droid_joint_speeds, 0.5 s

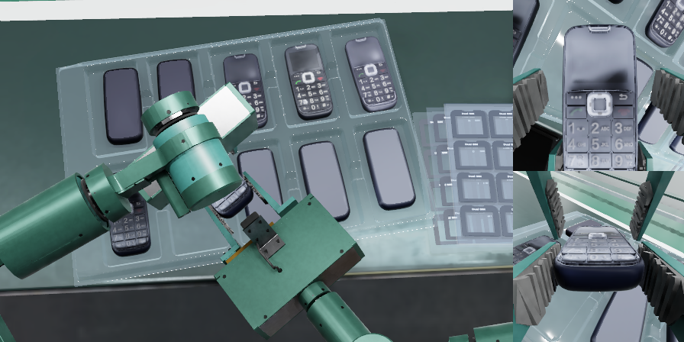R joints -66 91 3 -71 -57 59 87, 384 25 113, 80 53 -26, 59 -78 23, 53. L joints 44 108 -45 -58 -10 92 -101, 429 61 118, 25 -5 -97, 60 -78 19, 72. Camera 25 6 1051, 39 -1 -92, -3 -100 0

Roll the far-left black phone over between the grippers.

[0.22, 0.09, -0.39, 0.10, 0.23, 0.22, -1.56, 0.47, -0.04, -0.07, 0.15, -0.02, -0.15, -0.02, -0.11, 0.03]
